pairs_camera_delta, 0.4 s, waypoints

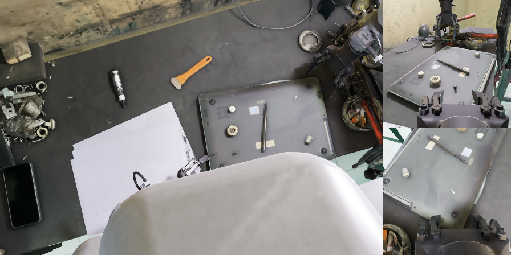R 339 -126 1109, -34 41 84, -60 -79 14, 59. L 74 97 1056, 74 -43 52, 57 81 -14, 58. Camera 1125, 0 -18 -98

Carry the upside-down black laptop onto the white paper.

R: position x=+6 y=-1 z=+2 rotation rx=+0.1 ry=+0.5 rz=+0.4 grip=+24 | L: position x=-6 y=+6 z=+10 rotation rx=-1.4 ry=-1.9 rz=+1.2 grip=+24
